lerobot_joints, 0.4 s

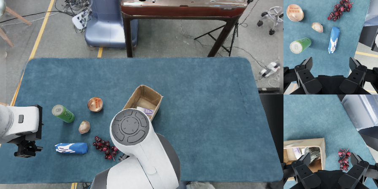R joints 18 -24 21 -149 10 126 109, 307 5 258, 0 0 -100, -85 53 0, 85. L joints -17 -45 28 -154 21 111 27, 324 334 304, 0 1 -100, -97 -23 0, 77. Camera 245 -16 875, 39 0 -92, 3 -100 1
{"right_j1.pos": 18.5, "right_j2.pos": -24.1, "right_j3.pos": 20.8, "right_j4.pos": -148.9, "right_j5.pos": 10.3, "right_j6.pos": 125.7, "right_j7.pos": 108.7, "right_grip.pos": 100, "left_j1.pos": -17.3, "left_j2.pos": -44.8, "left_j3.pos": 27.8, "left_j4.pos": -153.6, "left_j5.pos": 21.4, "left_j6.pos": 111.0, "left_j7.pos": 27.2, "left_grip.pos": 91}

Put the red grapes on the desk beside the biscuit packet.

{"right_j1.pos": 18.4, "right_j2.pos": -23.5, "right_j3.pos": 20.9, "right_j4.pos": -148.5, "right_j5.pos": 10.3, "right_j6.pos": 125.7, "right_j7.pos": 108.8, "right_grip.pos": 100, "left_j1.pos": -17.3, "left_j2.pos": -44.8, "left_j3.pos": 27.8, "left_j4.pos": -153.6, "left_j5.pos": 21.4, "left_j6.pos": 111.0, "left_j7.pos": 27.2, "left_grip.pos": 91}
